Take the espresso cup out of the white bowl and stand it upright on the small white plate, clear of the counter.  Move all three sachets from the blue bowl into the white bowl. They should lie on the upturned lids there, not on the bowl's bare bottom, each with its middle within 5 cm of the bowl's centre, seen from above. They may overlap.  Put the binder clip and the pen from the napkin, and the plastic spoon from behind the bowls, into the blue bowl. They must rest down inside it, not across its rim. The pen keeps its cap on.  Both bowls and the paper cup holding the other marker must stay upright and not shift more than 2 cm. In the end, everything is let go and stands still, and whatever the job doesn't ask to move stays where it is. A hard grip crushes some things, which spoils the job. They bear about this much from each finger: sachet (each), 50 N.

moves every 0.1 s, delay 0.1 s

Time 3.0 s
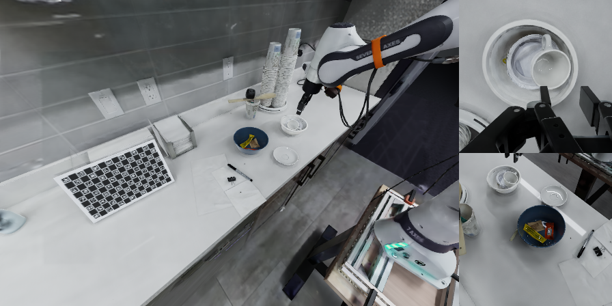C548 R589614422501599515442513419035e645505316

R505508505504500500500
R505505504503501499500
R505502504
R504500505
R504499505
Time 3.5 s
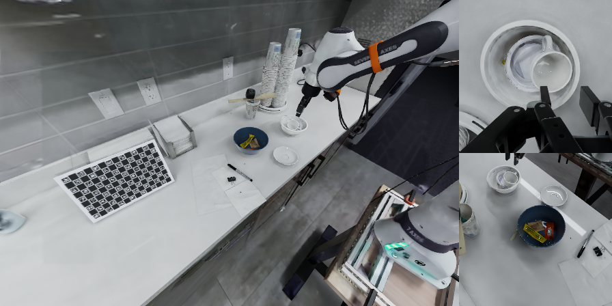C548 R589616422501599515442513419035e645505317

R504499505
R503499504
R503500502
hold
hold
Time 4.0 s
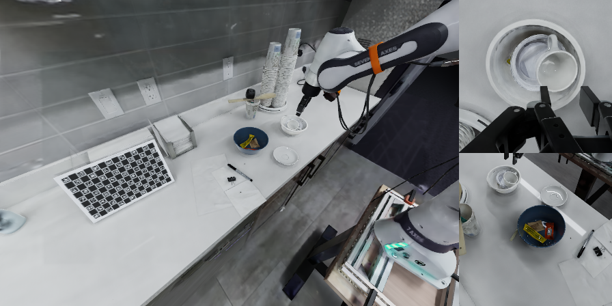C548 R590616423502598518442515420035e645505317

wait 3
R502508505
R504518510
R506527515499500499500
R507534519
R505537519498499498500
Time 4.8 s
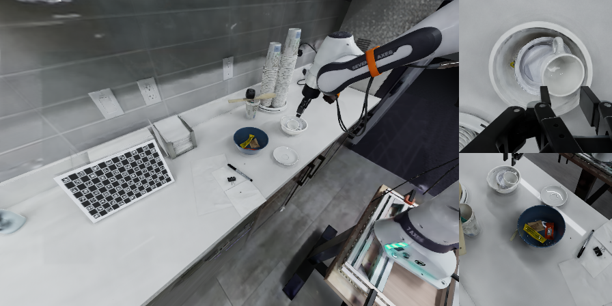C548 R592620425502598518441516421035e644506319

R503535519499498498500
R499527517499498498500
R498522515
R497518514
R498515513
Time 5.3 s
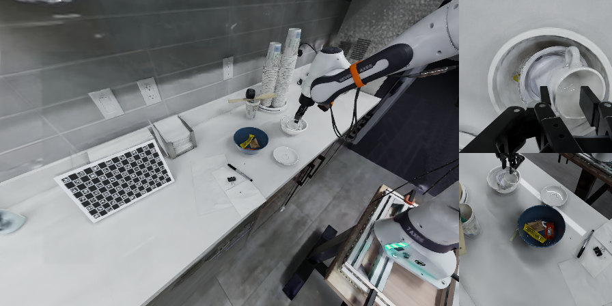C548 R594632428505598517440516422035e640509326

R498513512
R498511511
R498511510
R498510509
R498511509
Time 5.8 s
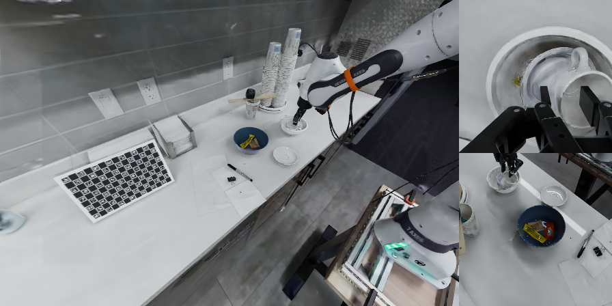C548 R594636430505598517440517422035e638511328

R497510508
R497507508
R497504507
R497502507
R497501507
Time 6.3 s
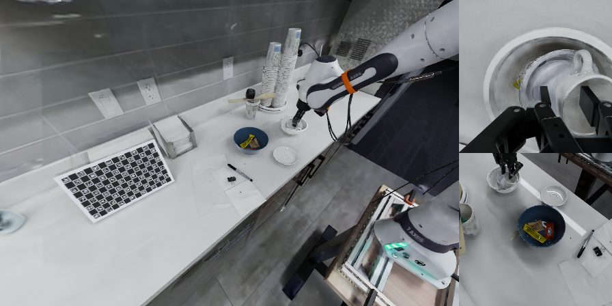C548 R594638430505598517441517421035e637512330

R497501506
R498502504
R498502501
R499501499
R499500498
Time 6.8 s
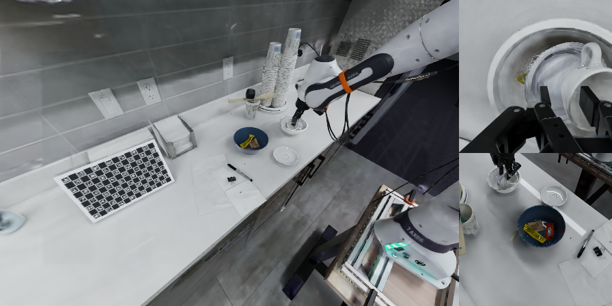C548 R594639433505598518442517420035e636513331

R500499497
R501499497
R501499497
R501499497
R500498498
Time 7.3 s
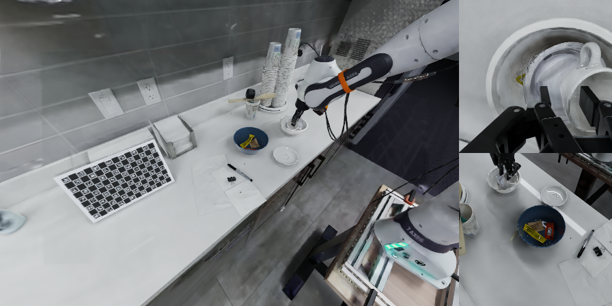C548 R594639432505598517442516420035e636513331

R500498498
R500498498
R500498498
R500498498
R500498499
R500498499
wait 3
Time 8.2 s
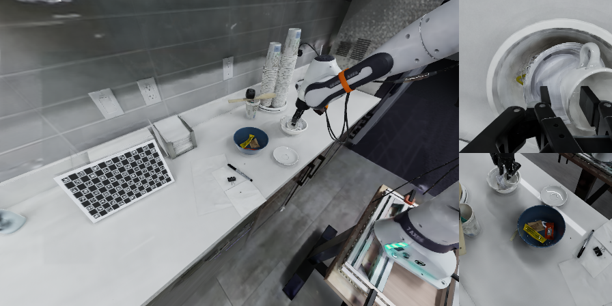C548 R594638432505598517442516420035e636513331

hold
hold
R500501498500500500465
R500501498500500500465
R500501498500500500468
R500501499500500500479
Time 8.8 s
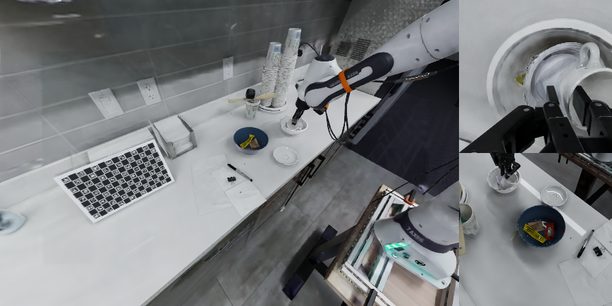C548 R594639432505598517442516420012e636513330

R500501499500500500489
R500500499500500500495
R500500499500500500495
R500500499500500500495
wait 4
R500485500
R500469500
R496454489497505502495
R492443479495509505495
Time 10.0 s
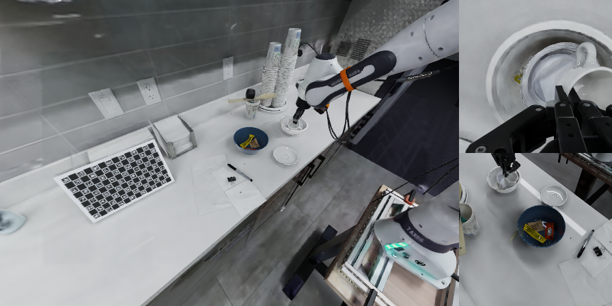C548 R594634431505599516441515420005e638511328

R488454468494512506495
R485468462494513506495
R485485459495513506495
R489496468496510504495
R492500473497509503495
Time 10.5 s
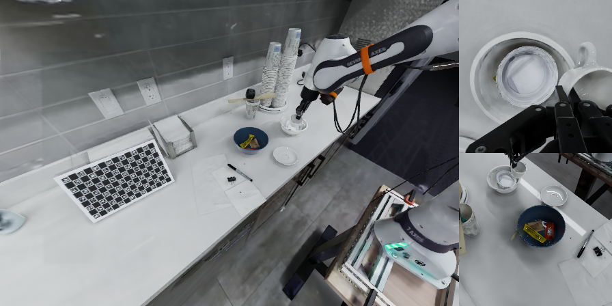C548 R590622419500600508432506427005e643506320

R493500478498508503495
R493498481498508503495
R493496484498507503495
R493495487499506502495
R494495490499505502495
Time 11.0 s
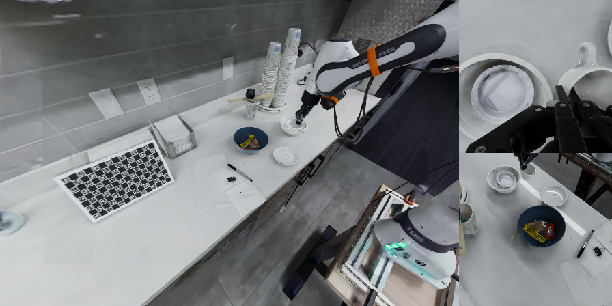C548 R588623411497600504427501431005e645505316

R495496491499505502495
R495496491499505502495
R495496492499505501495
R495496493500505501495
R495496496500504501495
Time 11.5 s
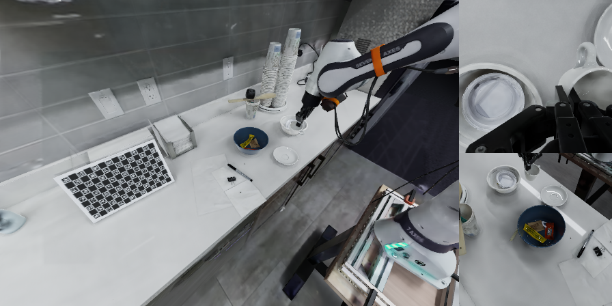C548 R586623406496600503425498434005e646504314

R496496499500504501495
R497496501501503501495
R498496502501503501495
R498496503
R497496503
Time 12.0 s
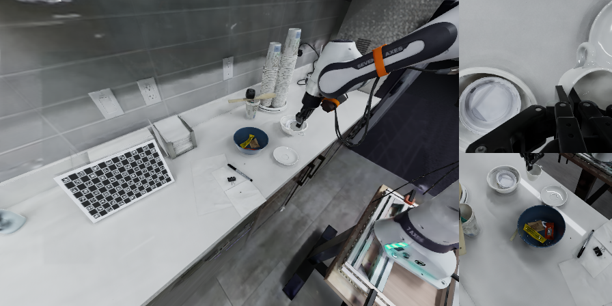C548 R586623405495600502424498435005e647503313

R497497503
R498498503
R499499503
R499500504
R500500504
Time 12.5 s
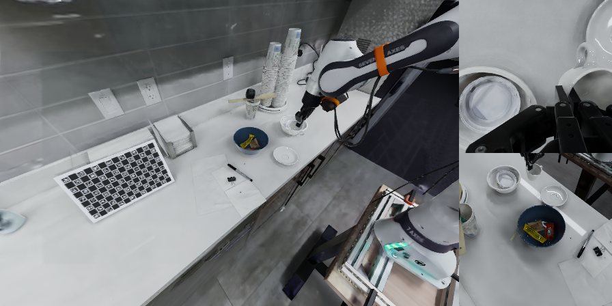C548 R586622405495600503423498436005e647503313

R500500504
R500501503
R500501502
hold
hold
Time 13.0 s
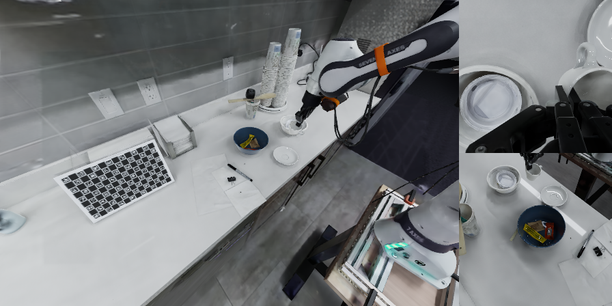C548 R586622406495600503423498436005e647503313

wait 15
R496500486498506501495
R491500471496512503495
R491501467496513504495
R490503456495516505495
R490504450495519506495
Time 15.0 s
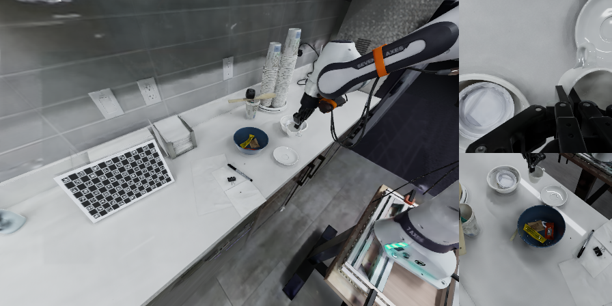C548 R583624401492600500417494444005e647503312

R492502455496517505495
R493509454496518506495
R493516454496520506495
R496516461496518506495
R498521467496517505496
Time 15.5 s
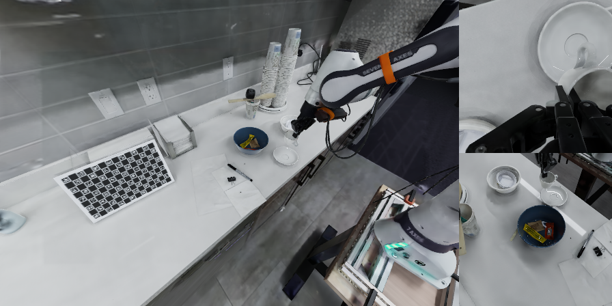C548 R579628389487599497409486461005e648502309

R499522474497516505496
R499522479497515505496
R499521481497514504496
R499520485498511502496
R498518489498508501496
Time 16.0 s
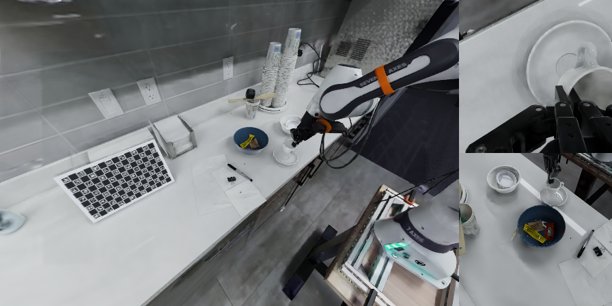C548 R579636383480598496405480478005e648502309

R498515491499506501496
R498513492499506501496
R498511493499505501496
R499510492499504501496
R499510492
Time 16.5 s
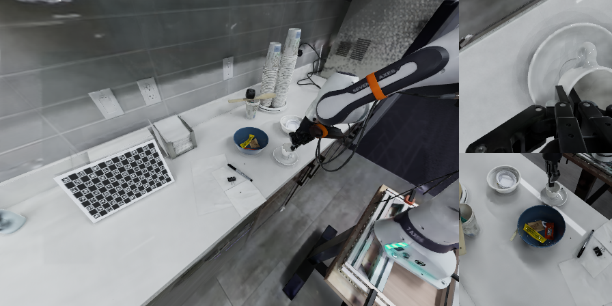C548 R578641382479598495404479483005e645503311

R499509492
R499507492
R499504493
R499502493
R499501493
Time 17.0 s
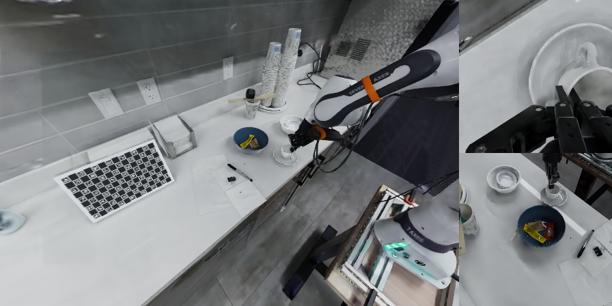C548 R578643382479598495404479485005e644504312

R500501494
R501500495
R503500496
R504500497
R504500497
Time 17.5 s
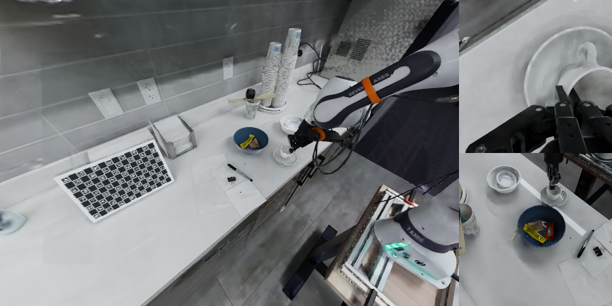C548 R577643381478598496404478485005e644504312

R504500498
R503500499
hold
hold
hold
